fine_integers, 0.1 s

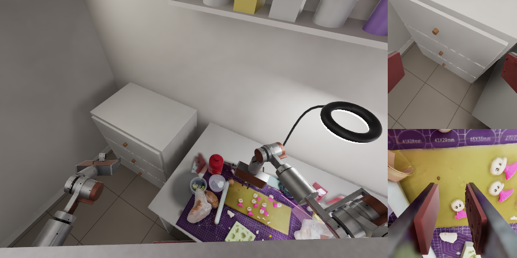R 458 -283 100, -1 0 -100, -54 -84 1, 20. L 549 416 236, 72 0 -69, -1 -100 -1, 84. Base. Camera 63 -2 1053, 64 -1 -77, -2 -100 -1
45770,-28333,9953,30082,-8828,-86,1961,54911,41618,23613,-28825,236,-12334,8400,0,0,0

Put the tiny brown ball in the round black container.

45663,-28095,9491,30139,-8765,-99,1788,54894,41636,23625,-28810,246,-12332,8400,-9,-6,-4
